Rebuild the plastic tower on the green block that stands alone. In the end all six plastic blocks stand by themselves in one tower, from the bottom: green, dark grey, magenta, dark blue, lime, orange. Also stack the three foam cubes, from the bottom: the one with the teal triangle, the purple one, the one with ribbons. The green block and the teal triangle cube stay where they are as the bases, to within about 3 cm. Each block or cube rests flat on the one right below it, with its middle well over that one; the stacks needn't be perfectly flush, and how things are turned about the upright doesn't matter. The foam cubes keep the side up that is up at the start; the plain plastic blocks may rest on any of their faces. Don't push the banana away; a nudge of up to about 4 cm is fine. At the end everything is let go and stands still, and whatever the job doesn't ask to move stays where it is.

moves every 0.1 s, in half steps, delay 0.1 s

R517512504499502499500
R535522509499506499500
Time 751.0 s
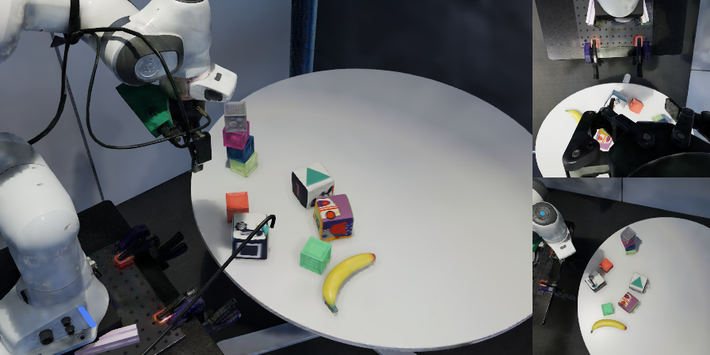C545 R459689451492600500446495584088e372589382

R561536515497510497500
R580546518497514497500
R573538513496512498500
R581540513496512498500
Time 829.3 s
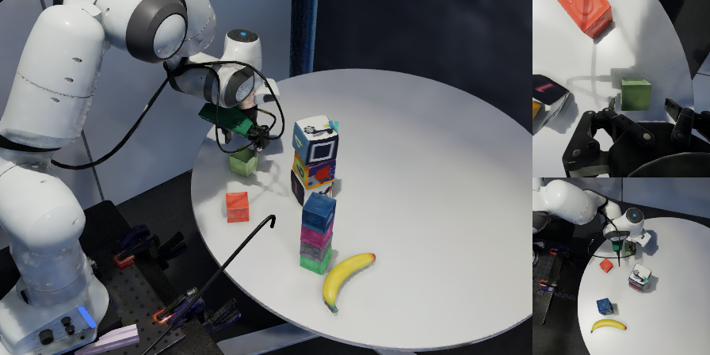C545 R483752525497600502416497555088e442607449

R504504496496502493500
R505502493495502494500
R505504493495500494500
R502502493496500496500
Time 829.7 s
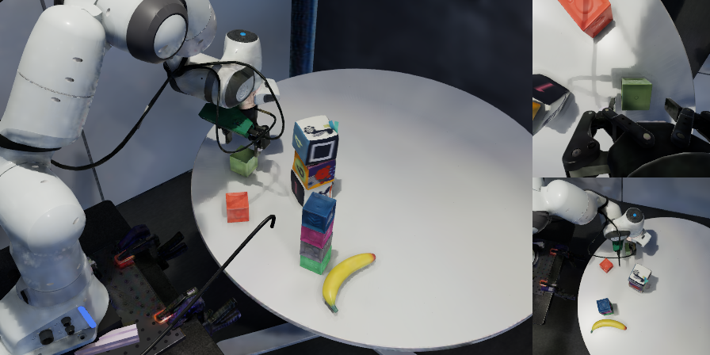C545 R483752525498600501417498555088e442607449

R500502497
hold
hold
hold
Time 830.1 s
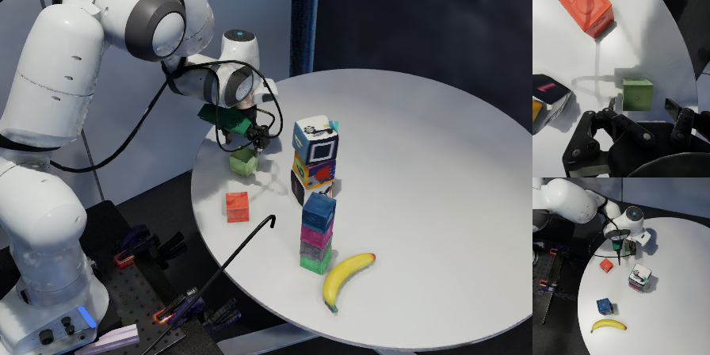C545 R484752525500600500417500555088e441607450

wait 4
R499512499
R499524499
R499538499
R501546501
R504544504
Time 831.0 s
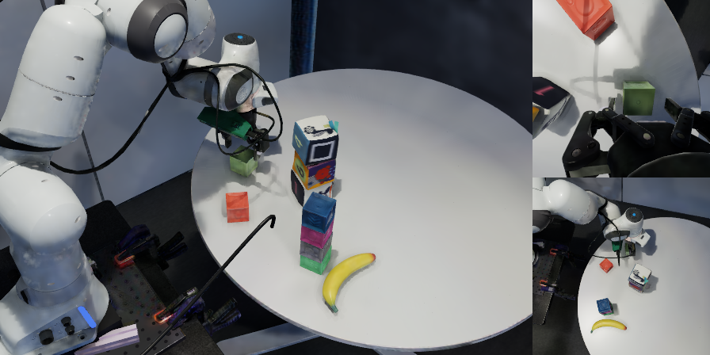C545 R483755524500600499417500555088e442609451

R504540507
R505526509
R505514509
R505504509
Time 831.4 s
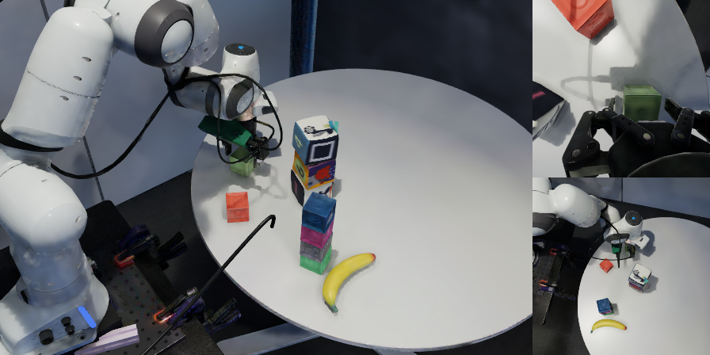C545 R483761523499600499417500555088e444612453

R505500509
R502500506501500499460
R501500504501500499460
R500502500500500500460
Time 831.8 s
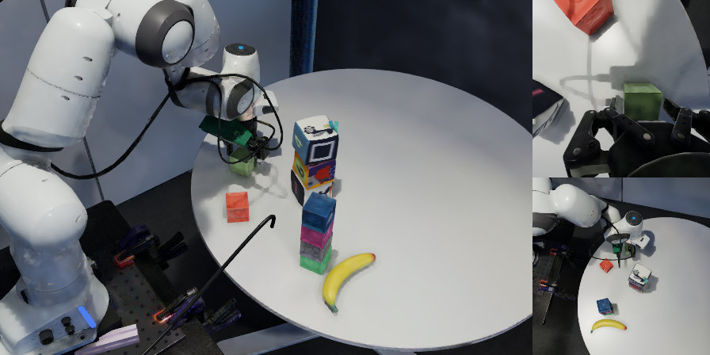C545 R484761524500600500417500555081e444612453

R500502500500500500460
R499500499500500500460
R500496500500500500460
R499494499500500500460
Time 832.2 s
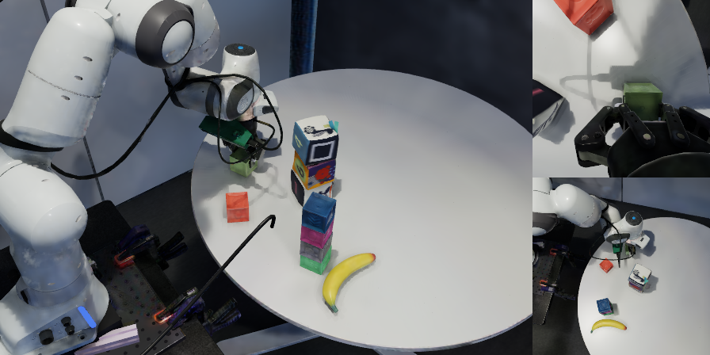C545 R484761524500600500417500555048e444612453

R499492499500500500460
R492480488500500500460
R486468478
R481448455
R479428434
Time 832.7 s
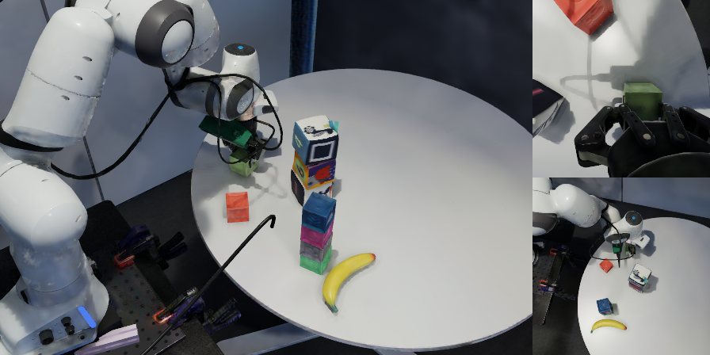C545 R483761524500600500417500555048e443611453

R480408405500498500490
R484394383
R491384363501494501490
R487408392501494501490
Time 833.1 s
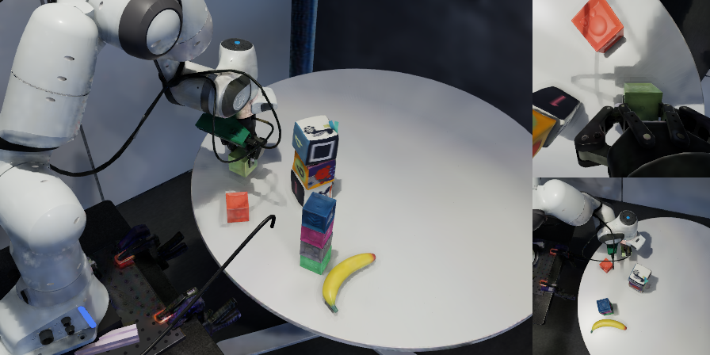C545 R484752515502600499417502555048e440603446

R486408384501494504490
R487406380501492504490
R492398368500492506490
R504386357500492506490
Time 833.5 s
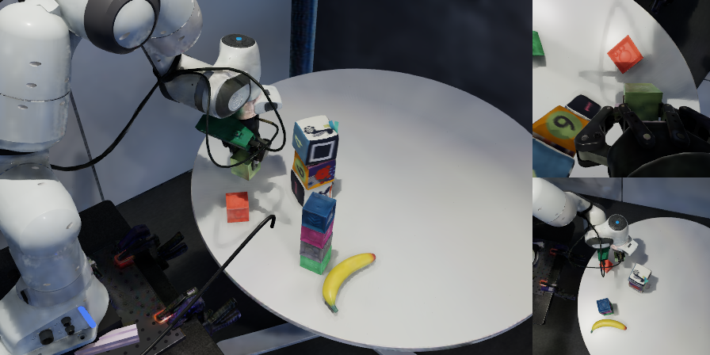C545 R486740500502600500416502554048e434593434

R498408392498494504490
R499408394500492503490
R508406397500492503490
R520398386501492504490
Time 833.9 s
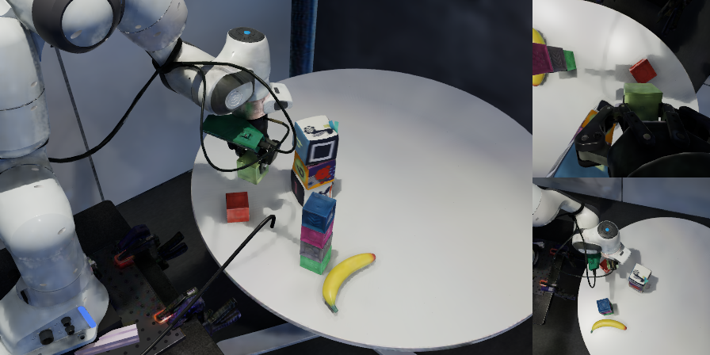C545 R491728485502600500415502552048e425586424

R541390381501492504490
R554388383501492504490
R551404401501492504490
R547420421502492506490
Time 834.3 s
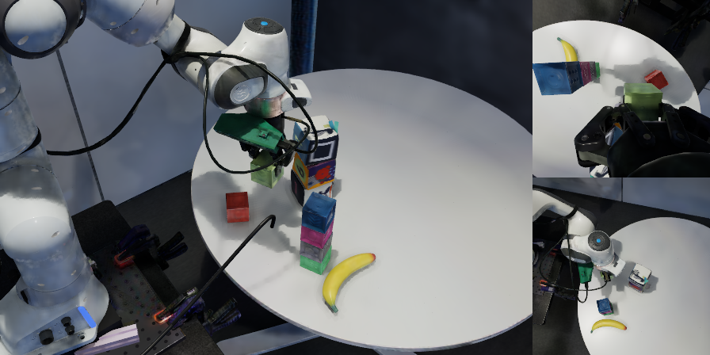C545 R500714469503600499414503551048e417582415

R543434437502492506490
R528454459504492507490
R534462460504492507490
R539466457504492507490
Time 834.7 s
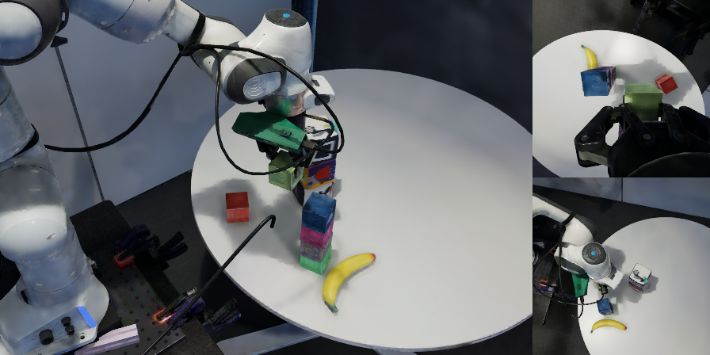C545 R509705458503600499413503549048e415581412

R550466448504492507490
R541472459504494507490
R542488460504494507490
R540502467504494507490
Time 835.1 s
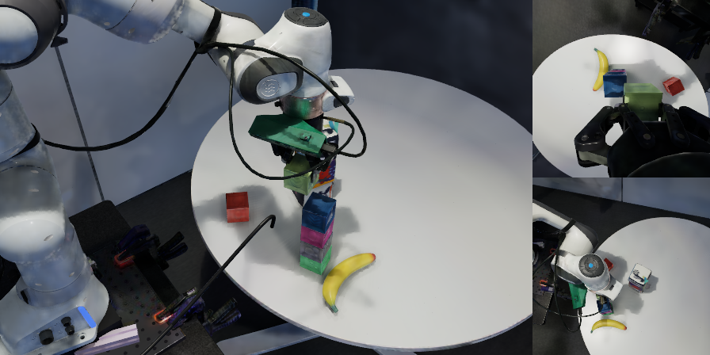C545 R517701451503600499412503548048e416582411

R537512470504492507490
R534514472504492507490
R527510482504494507490
R516512491504494504490
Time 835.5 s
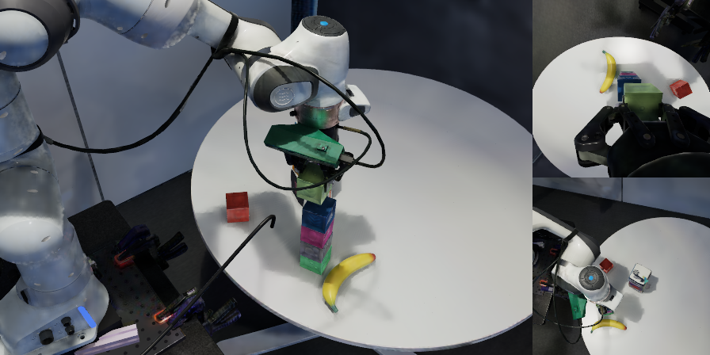C545 R523702445502600498412503547048e420583411

R509516498504494504490
R504518502504494504490
R504518502505496503490
R506518500505496503490
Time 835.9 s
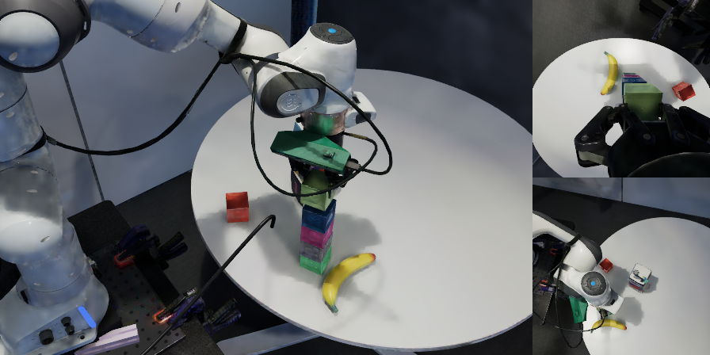C545 R524705444501600498412502547048e423583412

R507516499507496502490
R507516499507496502490
R506512500507496502490
R503506503507496502490
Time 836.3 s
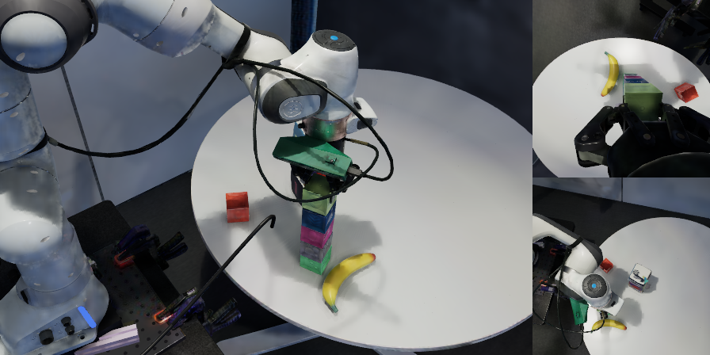C545 R525707443501600497412502547048e425584413

R501502504507496502490
R501498507507496502490
R500498506507496502490
R500498506507496502490
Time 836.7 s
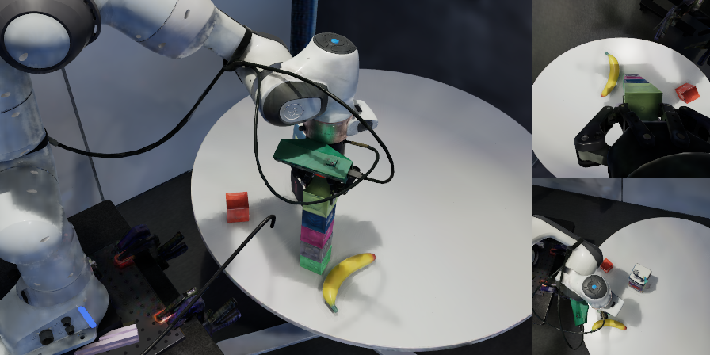C545 R525708443501600498411502547048e425584413

R501498504504496502490
hold
R500498503
R498500504
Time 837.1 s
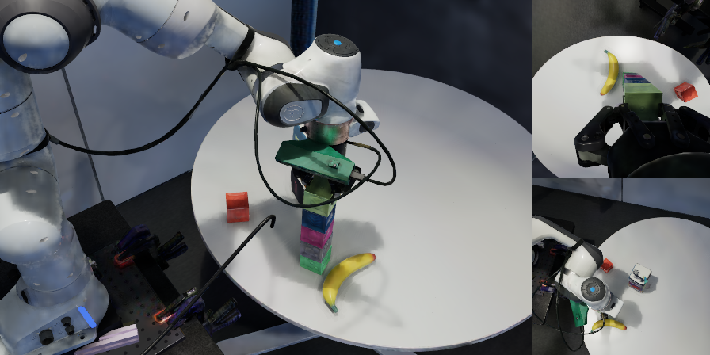C545 R526708443500600500411500545048e426584413

hold
hold
hold
hold
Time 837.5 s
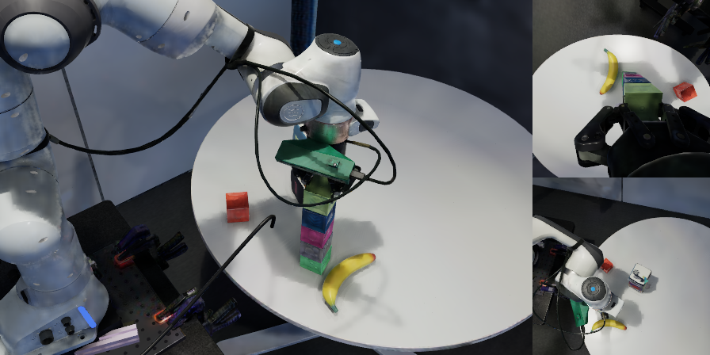C545 R526708444500600500411500545048e426584413

hold
R501502499
R503506500
R503506500500500500540
R501506501500500500540
R501502501500500500540
R501498501500500500533
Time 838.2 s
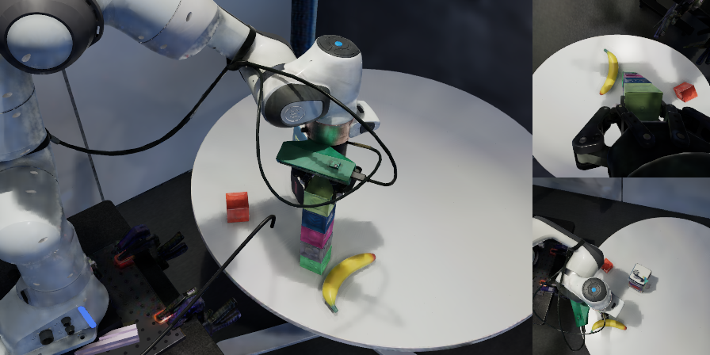C545 R526709444500600500411500545060e426585413

R497478500500500500524
R493458498500500500515
R482432500500498500506
R469410501
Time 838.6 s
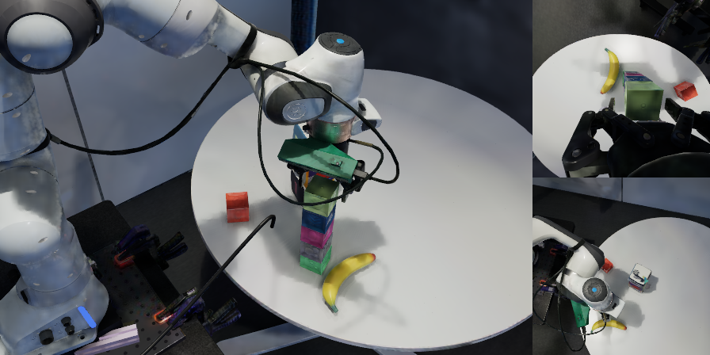C545 R527707444500600500411500545088e425584413

R445412516500492500500
R427424532500486500500
R420442539500484500500
R409472545500484500500
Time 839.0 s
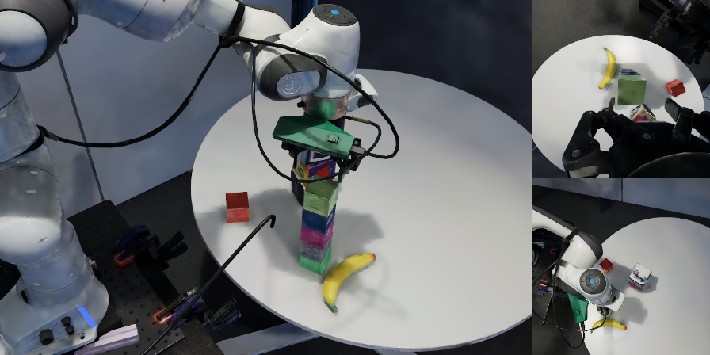C545 R523695448500600500409500541088e419582411

R404494548500482500500
R399508549500482500500
R404524548500482500500
R411534547501484499500
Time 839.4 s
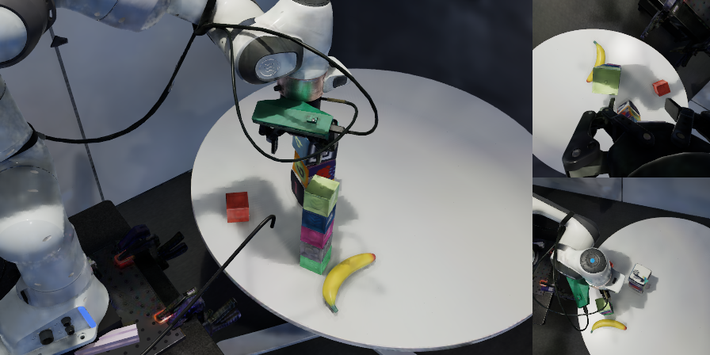C545 R511694456499600500405499532088e412581410

R418544546500484497500
R426556544502484496500
R432564541502484496500
R437570540502484496500
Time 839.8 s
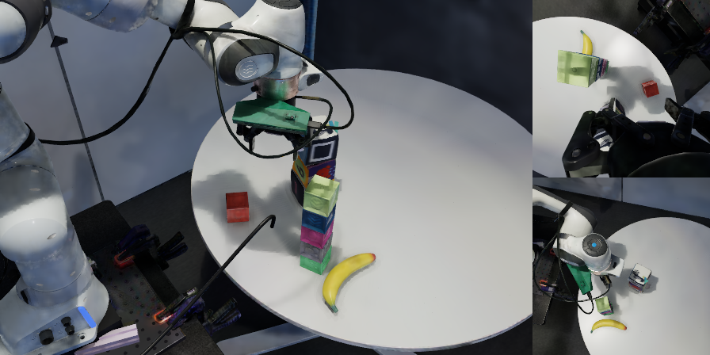C545 R501701464498600499403499523088e410581411

R456552526502490496500
R462558526503488497500
R466566528503488497500
R463578533501484499500
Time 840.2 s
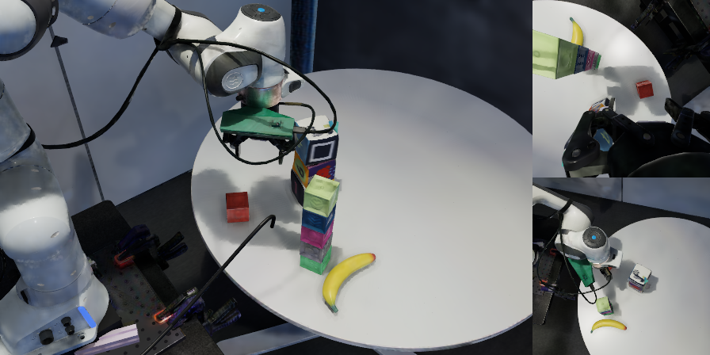C545 R494709469499600500401499517088e411581413

R469562525501488499500
R470568527501488499500
R472572525500486497500
R469582528500482497500
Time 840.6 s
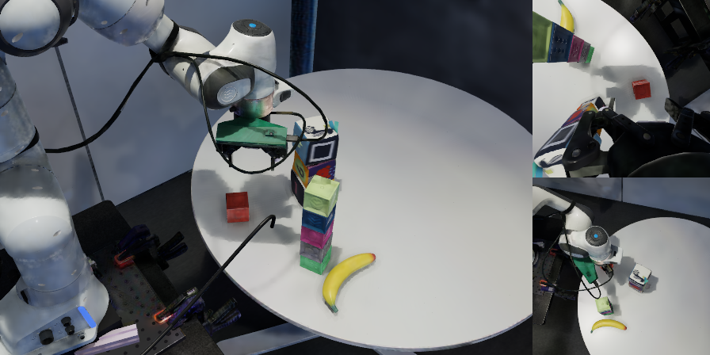C545 R490719473499600500401499511088e415582416

R475564520500486497500
R476570518500484497500
R479574519499484496500
R476584521499480496500
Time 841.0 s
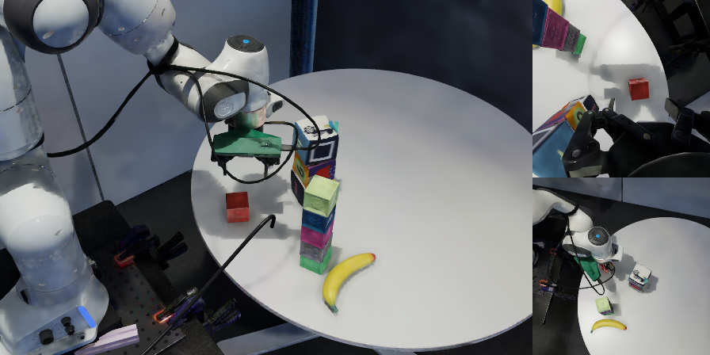C545 R486729478498600501400498505088e422584421

R479566516499484496500
R479566516499486496500
R484560515499486496500
R486556515499488496500
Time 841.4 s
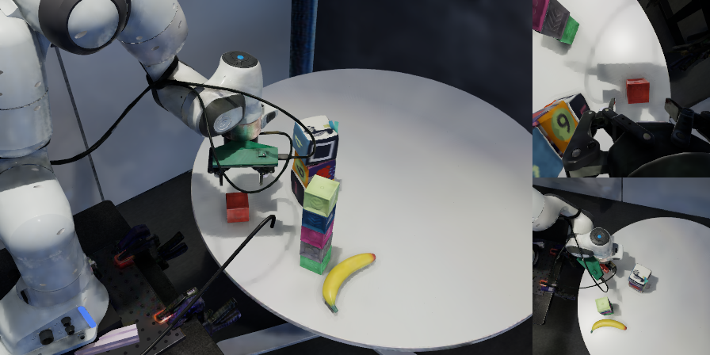C545 R484739480498600501400498497088e428588426

R488550513499490496500
R492538512499492496500
R495532510
R498526507
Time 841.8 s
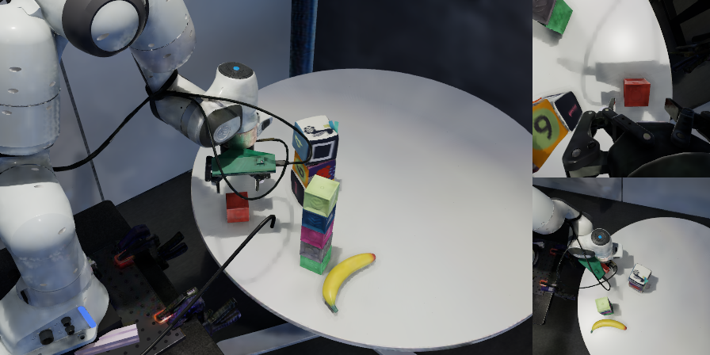C545 R481746482498600501400498492088e433591429

R500524506
R501522504
R500522503
R500522503
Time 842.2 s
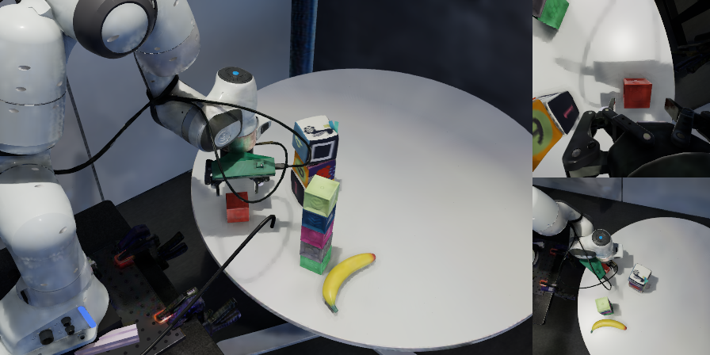C545 R481749483498600501400498491088e435593431

R498522504
R500516503
R500510503
R501506501
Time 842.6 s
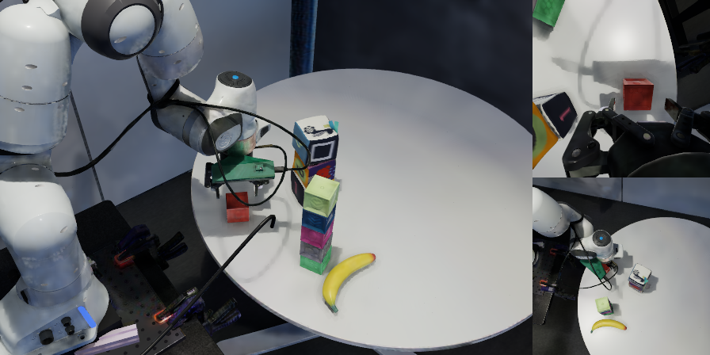C545 R481752483498600501400498491088e437594433

hold
hold
hold
hold
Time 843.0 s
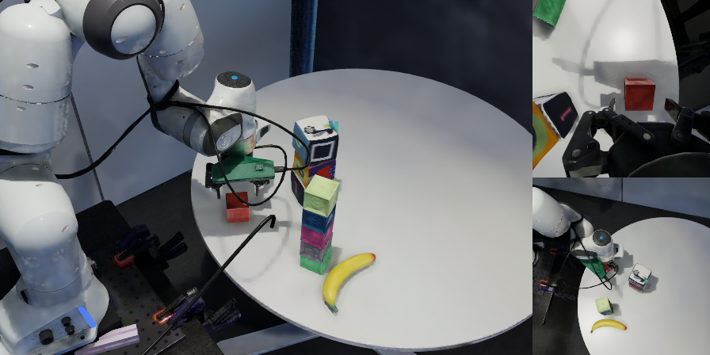C545 R481752484500600500400500491088e437594433

R497500497
R497500497
R498498494
R496498496
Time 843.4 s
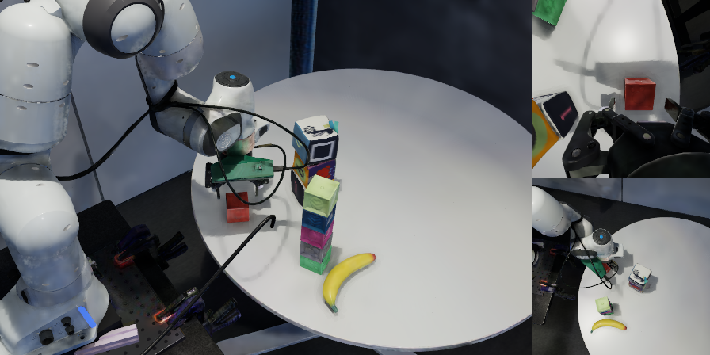C545 R481752484500600500400500491088e437595434

R497498497
hold
hold
hold
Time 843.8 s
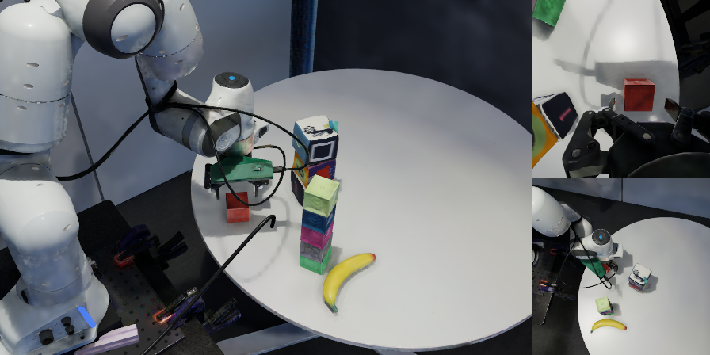C545 R481753483500600500400500491088e437595434

R497510497
R496522496500498500500
R496536496
R497548497
R499550501
R501548504
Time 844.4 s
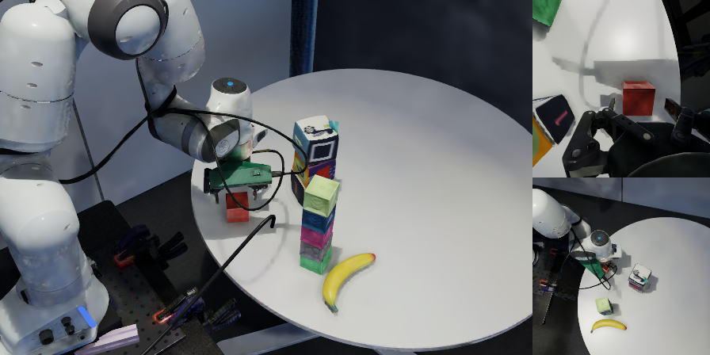C545 R480756482501600500400501490088e439596435

R504534507
R508522509
R509514510
R511510509
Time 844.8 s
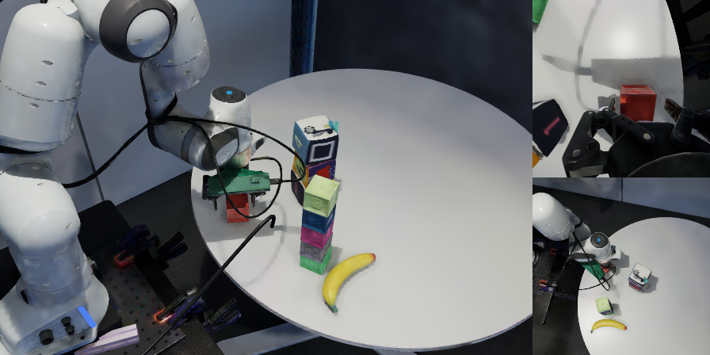C545 R479760482500600500400500490088e441599437

R507508507500500500460
R504506504499500501460
R500506500499500501460
R499502499499500501460
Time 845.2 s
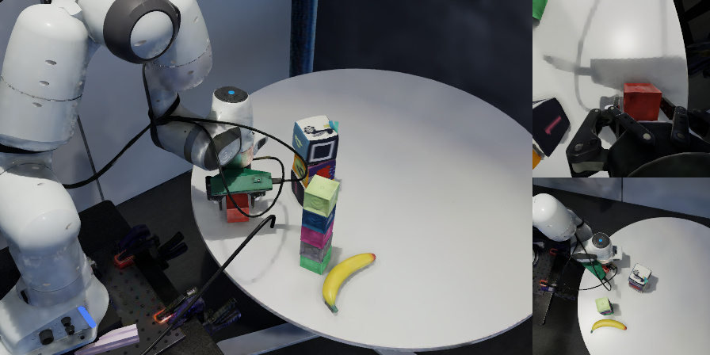C545 R481761483500600501400500490071e442600438

R497498497499500501460
R497494497500500500460
R497490497500500500460
R497488497500500500460
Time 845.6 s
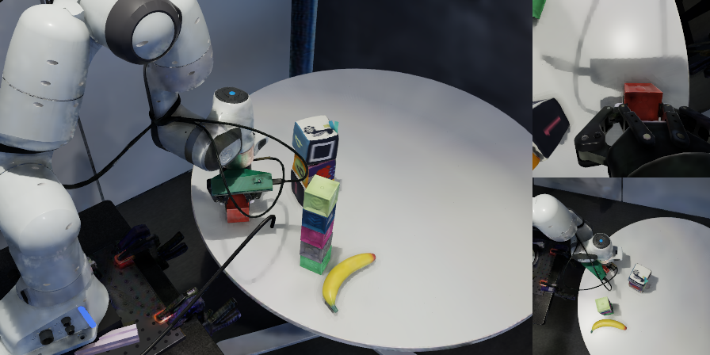C545 R481762483500600500400500490048e442600439

R489476488500500500460
R481462479
R478434469500504500490
R477408459499508501490
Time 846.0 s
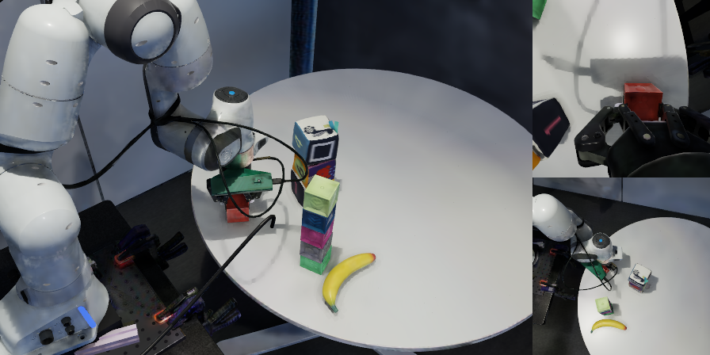C545 R480761483500600500400500490048e441599438

R487376452499516501490
R497352449501520501490
R512334447501524501490
R518326444501524501490
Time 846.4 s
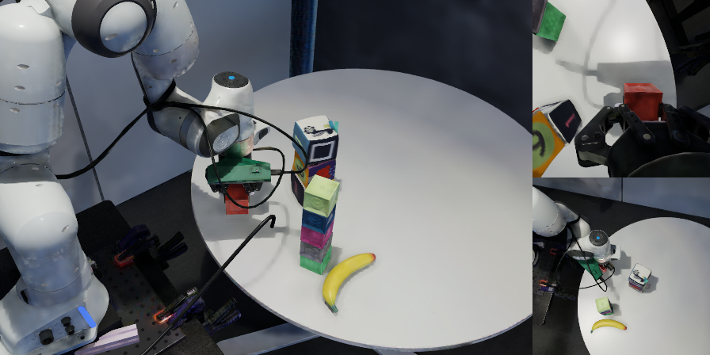C545 R481747479500600500400500498048e433591430

R525324443501524501490
R527328446503522500490
R533336447503522500490
R540340449503522500490
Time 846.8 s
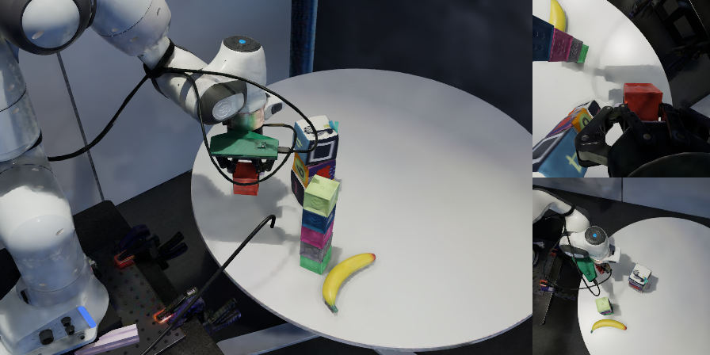C545 R488724473501600499401501512048e417583418

R550350445503524503490
R557356444503526503490
R569372439504526504490
R578384434504526504490
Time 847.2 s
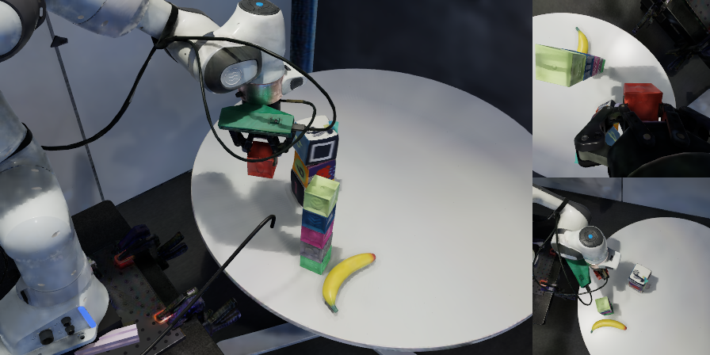C545 R498702464502600498403502524048e407580410

R578418437504524504490
R574444442504520504490
R570466449503516503490
R552484465501510504490
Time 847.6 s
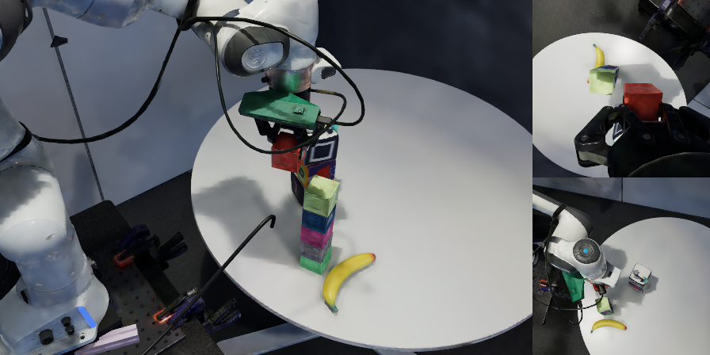C545 R510688454502600500407502537048e407580408

R550502469501508504490
R550512472501506504490
R549516470501506504490
R547514472501506504490
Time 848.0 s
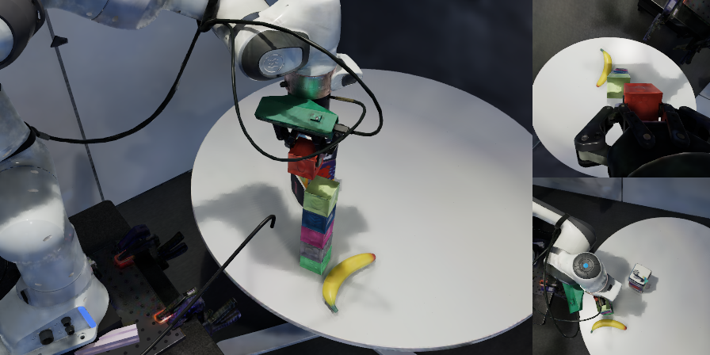C545 R518688448502600500410502543048e411581408

R538510480
R529514488
R519516494
R514518498
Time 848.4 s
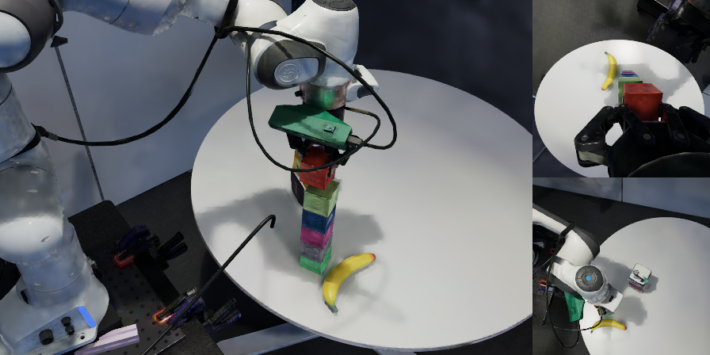C545 R523690444501600499412501547048e416582410

R513518497
R516516497
R516516497
R516516497
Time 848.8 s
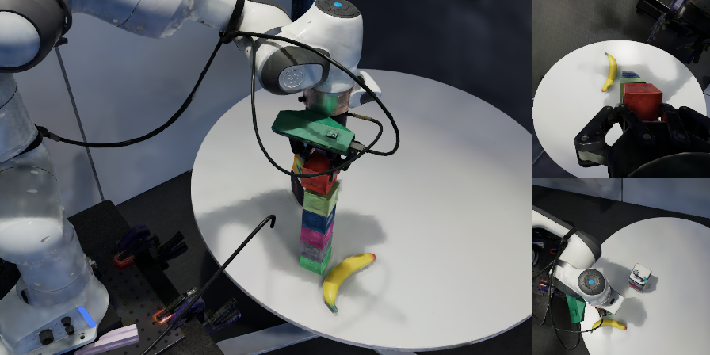C545 R524693444500600499412500547048e418582410

R513512497
R510508499
R508502501
R508500501
